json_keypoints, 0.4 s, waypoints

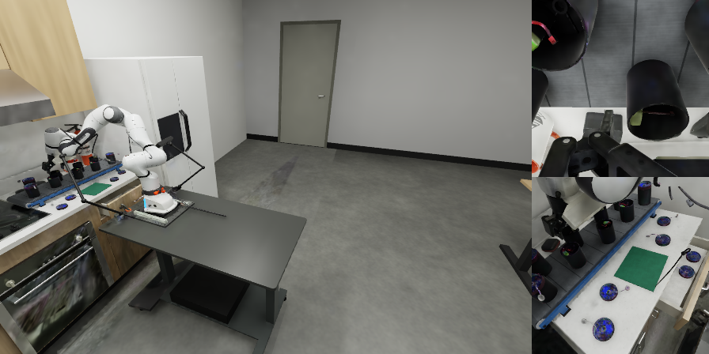R 706 150 317, 41 0 -91, -1 100 0, 83. Camera -1264 1089 1081, 33 -83 -45, -93 -37 0
{"arm": {"points": [656.7, 149.6, 425.9, 706.7, 98.8, 316.6, 706.0, 201.6, 316.8]}}

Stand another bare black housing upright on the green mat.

{"arm": {"points": [676.1, 151.1, 399.9, 727.4, 100.1, 291.1, 727.2, 203.3, 291.6]}}
